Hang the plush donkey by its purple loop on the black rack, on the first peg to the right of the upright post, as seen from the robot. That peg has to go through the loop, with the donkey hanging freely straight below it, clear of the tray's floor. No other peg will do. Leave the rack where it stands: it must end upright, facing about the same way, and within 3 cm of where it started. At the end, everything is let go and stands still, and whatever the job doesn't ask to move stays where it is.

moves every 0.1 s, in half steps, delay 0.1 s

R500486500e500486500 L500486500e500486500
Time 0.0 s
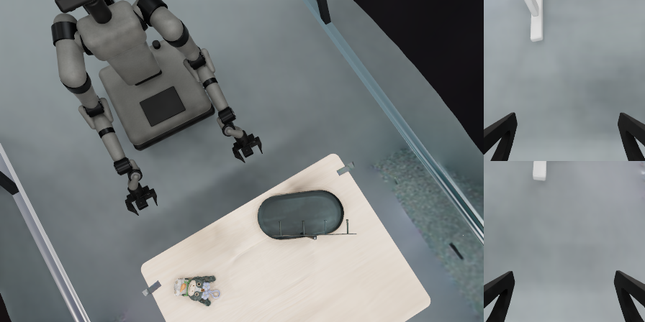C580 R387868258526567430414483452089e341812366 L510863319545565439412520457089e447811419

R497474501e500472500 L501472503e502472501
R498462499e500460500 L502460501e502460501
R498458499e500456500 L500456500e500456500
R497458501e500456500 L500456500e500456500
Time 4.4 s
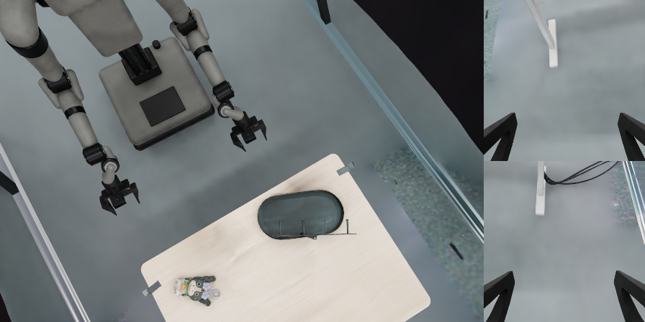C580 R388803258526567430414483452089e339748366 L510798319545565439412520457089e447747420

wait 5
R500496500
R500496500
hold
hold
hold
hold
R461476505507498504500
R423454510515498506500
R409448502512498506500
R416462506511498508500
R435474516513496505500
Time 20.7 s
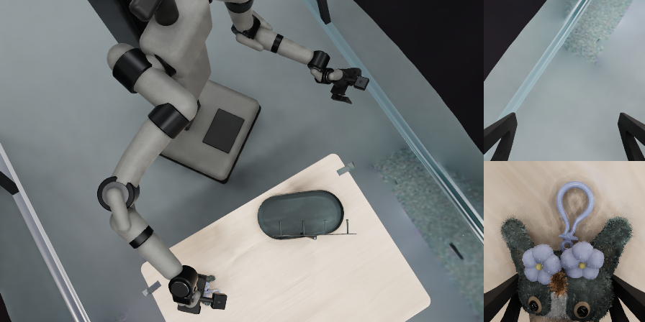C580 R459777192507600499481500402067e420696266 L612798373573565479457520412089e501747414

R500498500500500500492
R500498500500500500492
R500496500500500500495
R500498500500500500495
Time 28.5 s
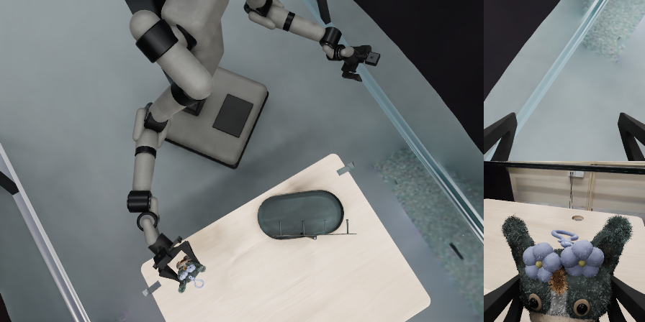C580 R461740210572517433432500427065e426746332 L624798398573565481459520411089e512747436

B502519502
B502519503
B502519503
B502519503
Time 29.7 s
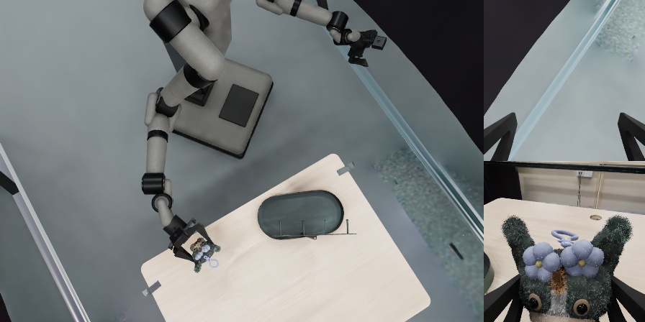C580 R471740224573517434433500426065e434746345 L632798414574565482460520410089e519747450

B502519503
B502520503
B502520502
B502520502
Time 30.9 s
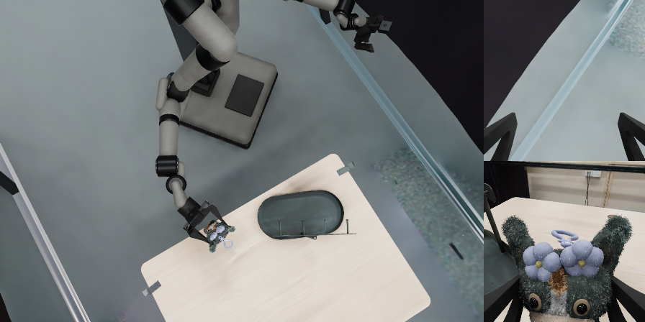C580 R482740237574517435434500425065e442746358 L639798430574565483462520410089e525747465

B501520503
B501520502
B502520502
B502520503
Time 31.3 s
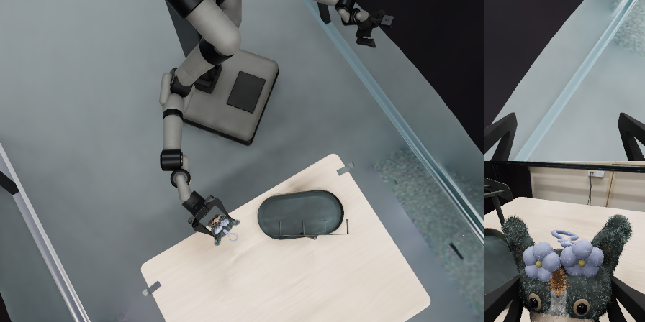C580 R485740242574517436435500424065e445746362 L641798436574565484462520410089e527747470

B502519503
B502519503
B502519503
B502519502
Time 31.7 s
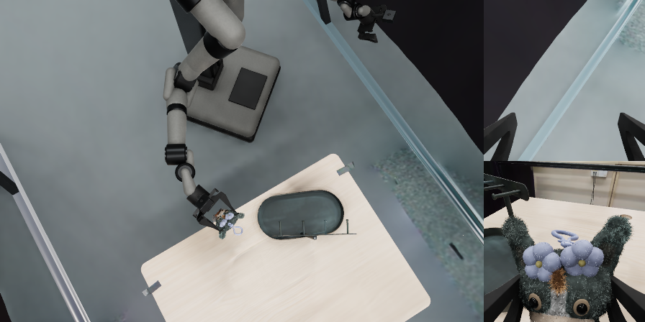C580 R488740247575517436435500424065e448746366 L643798441574565484463520409089e529747474

B502519502
B502519502
B502520503
B502520503
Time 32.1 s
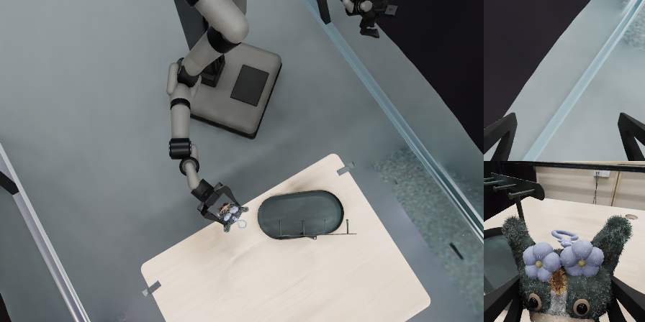C580 R491740251575517436435500424065e450746370 L645798446574565484463520409089e531747479

B502520503
B502520503
B501514502
B501509501
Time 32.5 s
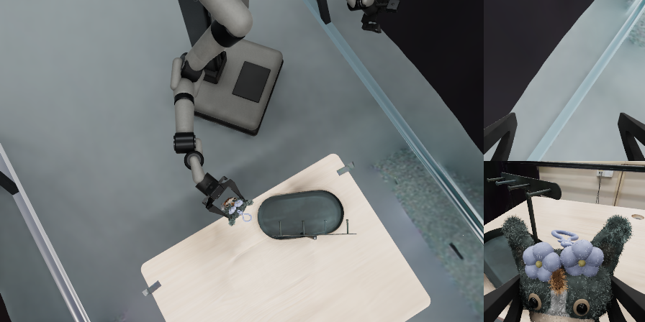C580 R495740256576517437436500423065e453746375 L648798452574565485464520409089e533747483

hold
hold
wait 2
R523492517496510499500
R547488534492520496500
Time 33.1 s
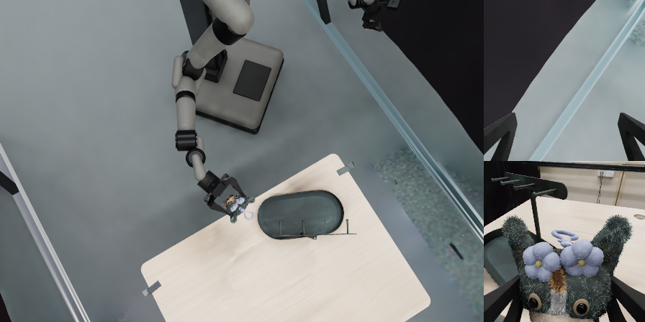C580 R496739257575516435435499424065e454747377 L648798453574565485464520409089e534747485

R559496545492520495500
R554504538494524496500
R555498533492526496500
R558490530492522496500
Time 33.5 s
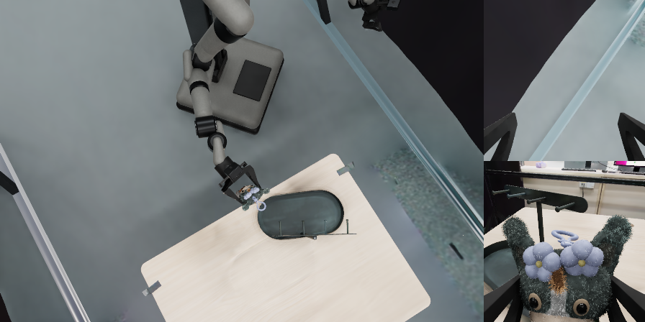C580 R509737265563509422422496437065e462752387 L648798453574565485464520409089e534747485

R558490524490526497500
R560490519489530498500
R557492515492522496500
R551488505491524499500
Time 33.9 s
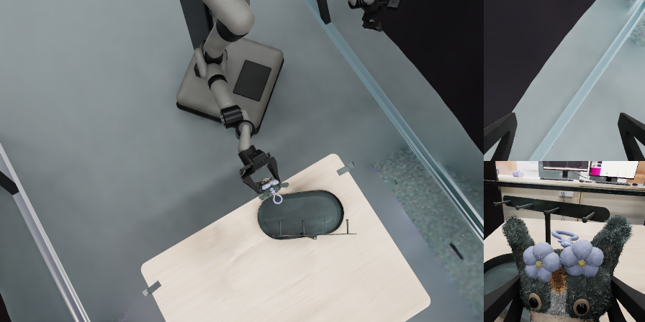C580 R522736270549503413413494451065e472755392 L648798453574565485464520409089e534747485

R556486497490532502500
R549492499496520499500
R536492487499522503500
R528500477498528507500
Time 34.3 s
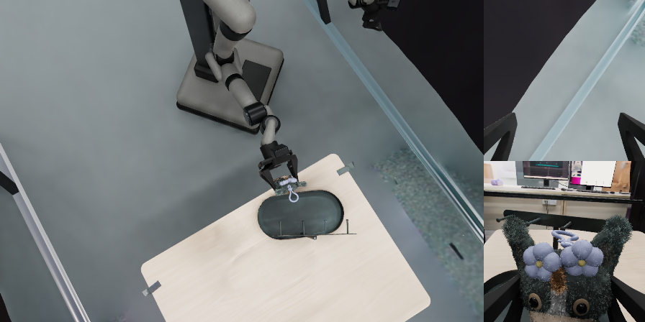C580 R530733270534498406406491466065e481755391 L648798454574565485464520409089e534747485

R545500484501520502500e589482500
R524494479501516502500e587480505
R517500477502510499500
R510502475501508502500
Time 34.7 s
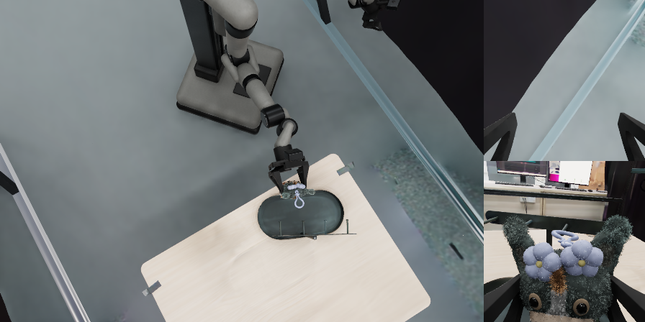C580 R536733266521499402403489479065e494752390 L648798454574565485464520409089e534747485

R503500478499508503500e549480499
R501496480499508503500e553478506
R507500491
R512502491
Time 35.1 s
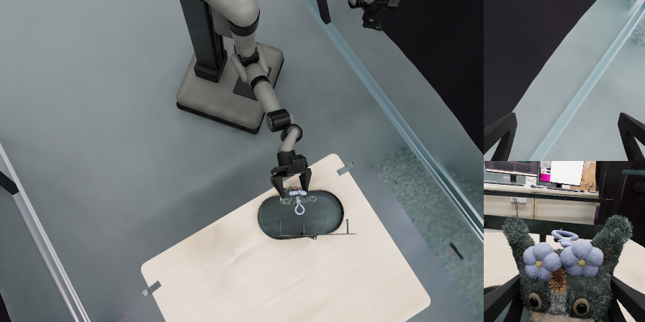C580 R536733262516498401402488485065e502749389 L648798454574565485464520409089e534747485

R509502488e530482502
R507502485e537480502
R507500491
R509502497
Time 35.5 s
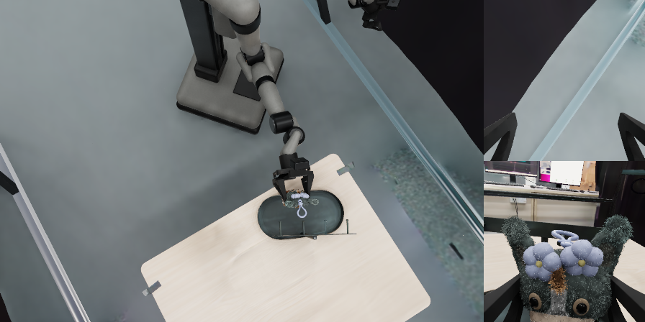C580 R538733260516498401402488484065e506747389 L648798454574565485464520409089e534747485

hold
hold
hold
hold
hold
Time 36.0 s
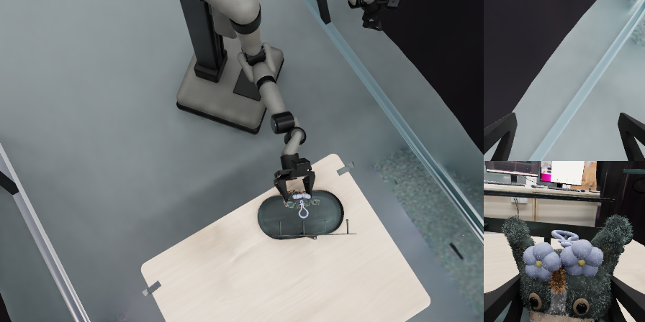C580 R538733259516498401402488484065e507747389 L648798454574565485464520409089e534747485

hold
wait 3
R498496484
R499496467
R500496470
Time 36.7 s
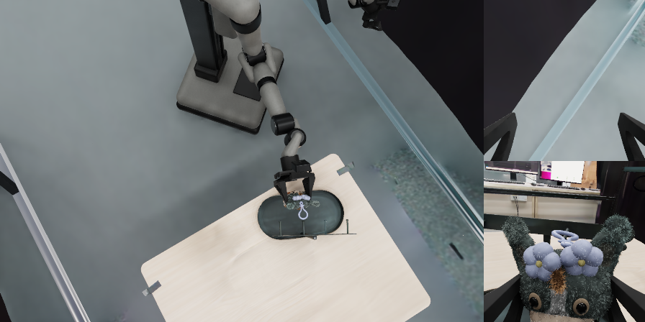C580 R538735257515500401402487485065e508746388 L648798454574565485464520409089e534747485

R502496482e518484491
R502514495e520486503
R503530501
R505532502
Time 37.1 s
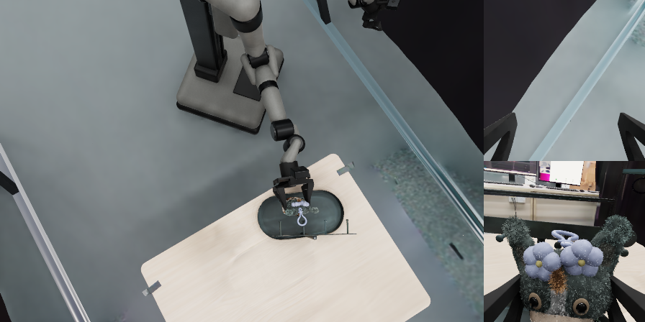C580 R538736254516498401402488485065e510744385 L648798454574565485464520409089e534747485

R500526500
R496520495
R495522491e512488498
R493518486e514486491
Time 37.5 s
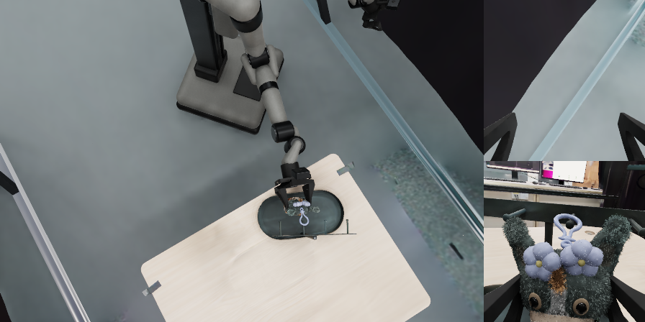C580 R538743254516499401402487484065e511744385 L648798454574565485464520409089e534747485

R501514485
R514510484501500496500
R506506481499502492500
R504500477498502488500
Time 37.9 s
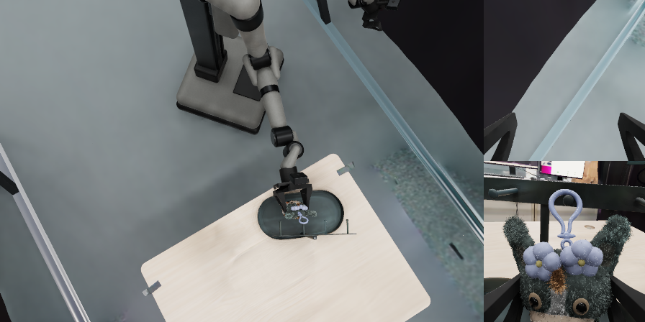C580 R540748251516500401402490484065e512742382 L648798454574565485464520409089e534747485

R499500475500502489500e515478476
R497498475501502491500e515476477
R505492479499500492500
R508492482498498494500
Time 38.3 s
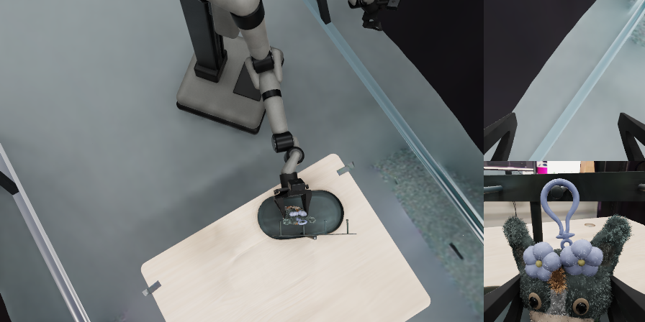C580 R540750247515500401401496485065e514739378 L648798453574565485464520409089e534747485

R502492482498500494500
R502492482e510480481
R502490482500502494500e512478481
R502490487
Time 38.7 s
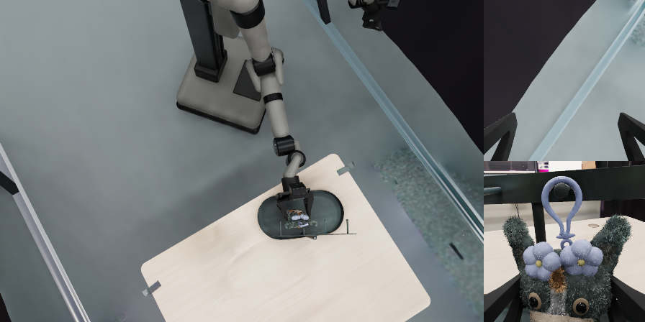C580 R540750244514499401401500486065e515736375 L648798453574565485464520409089e534747485

R501490491
R498490494
R497490497
R499490496
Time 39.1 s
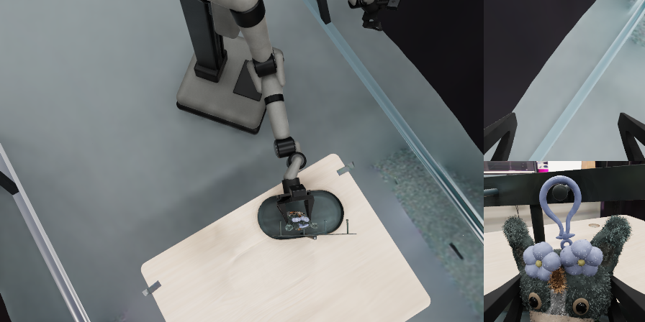C580 R541750243515499401401500485065e515735374 L648798453574565485464520409089e534747485

R499492498
R499492498
R500494500
R500496500
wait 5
R500498500500500500525
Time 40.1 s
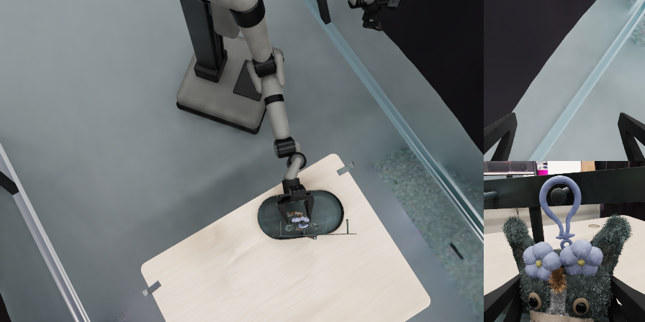C580 R541749243514499401401501486065e515735374 L648798453574565485464520409089e534747485

R500498500500500500525
R500498500500500500516
hold
hold
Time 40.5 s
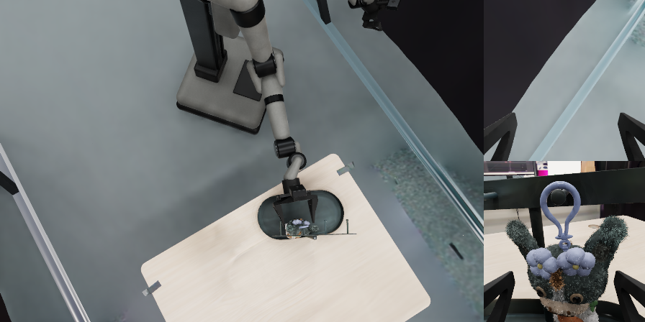C580 R541749243514499401401501486089e515735374 L648798453574565485464520409089e534747485

hold
hold
R497498522
R492496543
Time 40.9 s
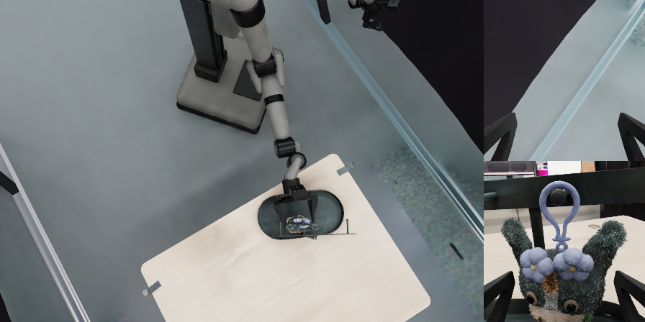C580 R540748243514498401401501486089e515736375 L648798453574565485464520409089e534747485

R493508562
R490526565505498502500
R487524558505500502500
R490516542
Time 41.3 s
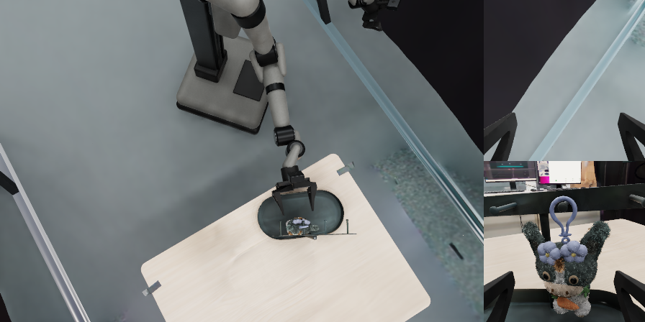C580 R539747255515496401401501485089e518739387 L648798453574565485464520409089e534747485

R493512532
R491512529
R493512528
R496512523
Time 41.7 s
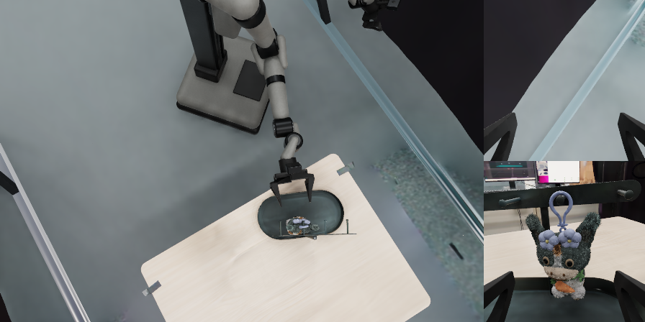C580 R538747260514496401401502486089e519739393 L648798453574565485464520409089e534747485

R499510520
R496508518
R498508518
R500506517
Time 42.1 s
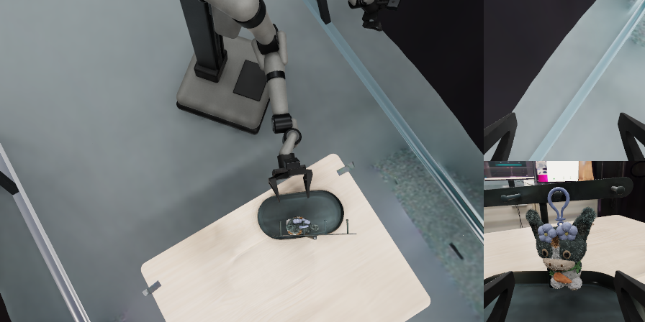C580 R537747263514497401401502486089e519740396 L648798453574565485464520409089e534747485

R503506514
R503506508e492506507
R504506505e491506503
R497504503
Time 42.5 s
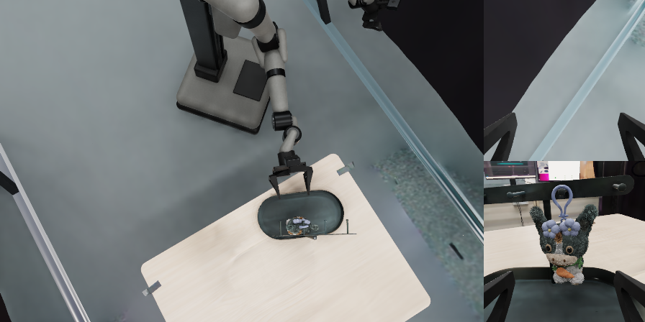C580 R538748265515497401401501485089e519740398 L648798453574565485464520409089e534747485

R492500501
R496500499
hold
hold
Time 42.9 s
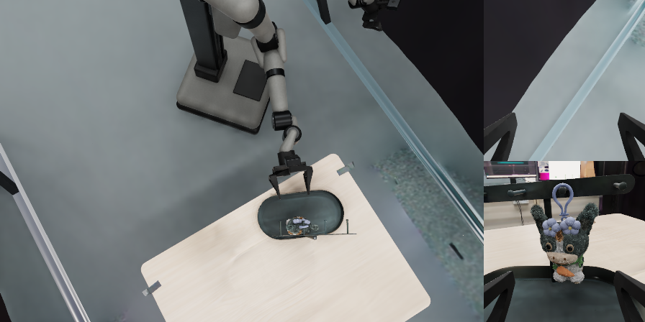C580 R538748265515498401401501485089e519740399 L648798453574565485464520409089e534747485

hold
hold
hold
hold
hold
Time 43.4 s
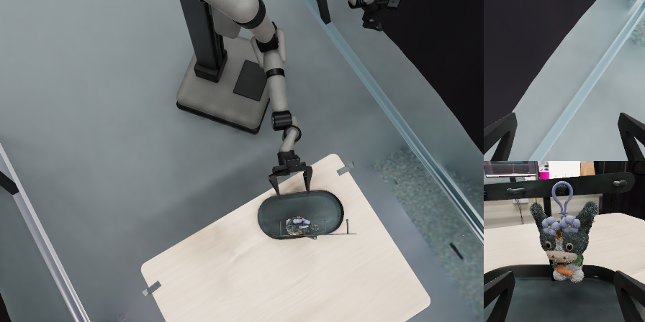C580 R538749265515498401401501485089e519740399 L648798453574565485464520409089e534747485

hold
hold
hold
hold
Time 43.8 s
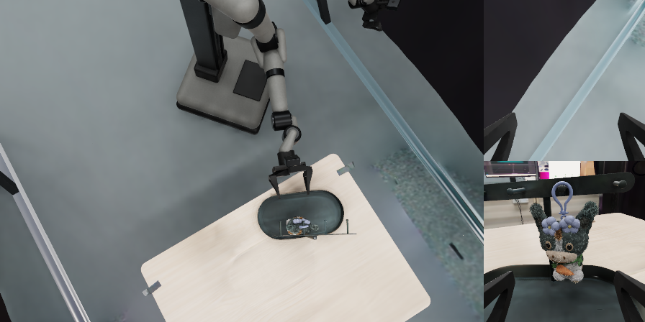C580 R538749265515498401401501485089e519740399 L648798453574565485464520409089e534747485

hold
hold
hold
hold
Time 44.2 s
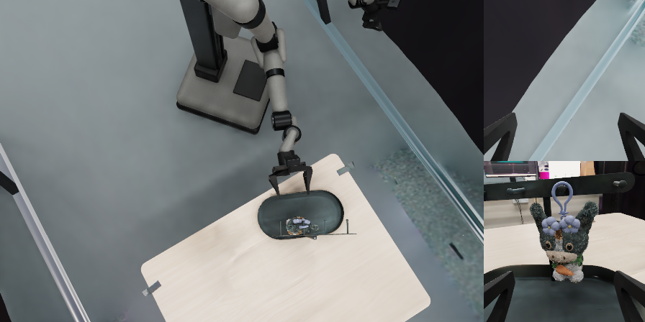C580 R538749265515498401401501485089e519740399 L648798453574565485464520409089e534747485

done
